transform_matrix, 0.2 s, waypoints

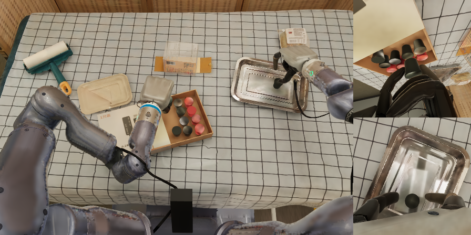R 521 -282 81, -8 33 -94, 97 23 0, 39, tips -3 93 120, -16 126 141, -25 79 102, -36 79 79, -53 78 71. L 396 66 88, 11 -59 -80, 98 -6 18, 23, tips 32 94 112, 60 115 132, 54 77 86, 61 79 67, 72 81 52. Camera -3 -1 860, 41 4 -91, 7 -100 -2
right matrix: -0.215 0.974 -0.078 0.521 0.917 0.229 0.326 -0.282 0.336 -0.001 -0.942 0.081; gripper: 0.039; thumb: -0.003 0.093 0.120; index: -0.016 0.126 0.141; middle: -0.025 0.079 0.102; ring: -0.036 0.079 0.079; little: -0.053 0.078 0.071
left matrix: 0.154 0.982 0.112 0.396 0.807 -0.059 -0.588 0.066 -0.570 0.181 -0.801 0.088; gripper: 0.023; thumb: 0.032 0.094 0.112; index: 0.060 0.115 0.132; middle: 0.054 0.077 0.086; ring: 0.061 0.079 0.067; little: 0.072 0.081 0.052

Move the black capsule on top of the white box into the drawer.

right matrix: -0.205 0.976 -0.079 0.527 0.914 0.220 0.342 -0.298 0.351 -0.002 -0.936 0.033; gripper: 0.047
left matrix: 0.149 0.982 0.116 0.399 0.809 -0.053 -0.585 0.063 -0.569 0.181 -0.802 0.037; gripper: 0.000
